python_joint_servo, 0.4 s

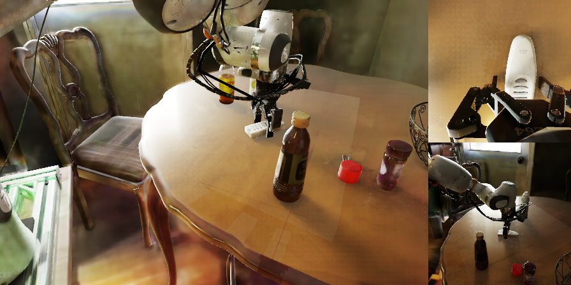R joints -3 62 34 -80 -40 130 -137, 658 279 8, -1 0 -100, -1 -100 0, 76. Camera 233 -405 485, 30 78 -55, 93 -36 0
arm.servo_j([-0.055, 1.079, 0.595, -1.388, -0.705, 2.264, -2.398])
arm.gripper.move(0.076)

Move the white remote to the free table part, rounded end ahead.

arm.servo_j([-0.053, 1.064, 0.592, -1.397, -0.709, 2.266, -2.393])
